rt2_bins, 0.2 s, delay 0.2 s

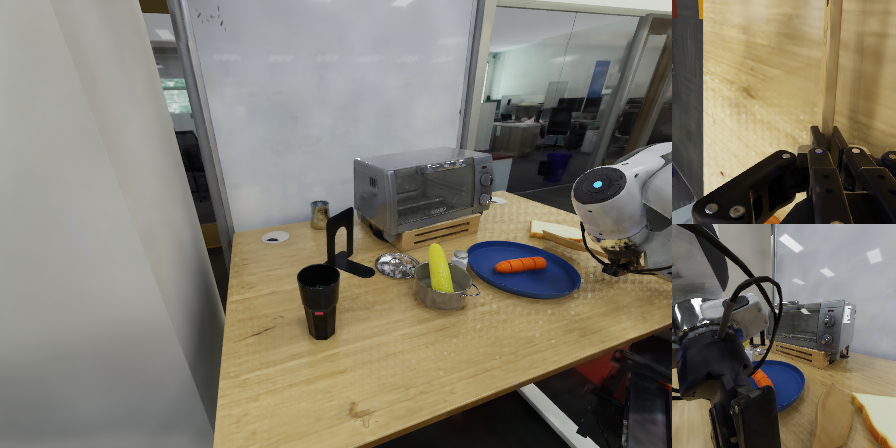R 217 -342 38, -31 -68 -67, 20 64 -74, 9. Camera 305 526 413, 67 -62 -41, -69 -72 -4

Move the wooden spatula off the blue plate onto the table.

0 128 128 127 127 129 129 187
